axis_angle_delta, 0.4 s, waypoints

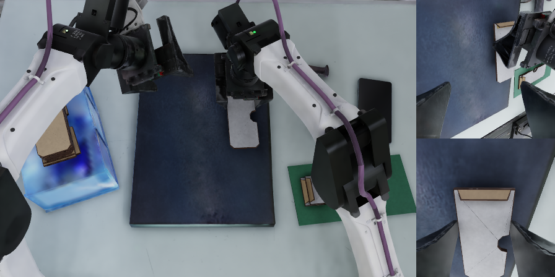R 434 -60 59, 26 3 -97, 7 -100 -1, 62. L 421 85 177, 41 -51 -76, 3 -82 57, 84. Camera -4 2 880, 39 1 -92, 2 -100 0

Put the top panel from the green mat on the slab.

right position: 0.9 0.3 -0.4; rotation: -0.18 -0.68 -0.71 4.8; gripper: 5.0
left position: 0.0 -0.1 0.0; rotation: 0.37 -0.92 -0.10 0.3; gripper: 8.4
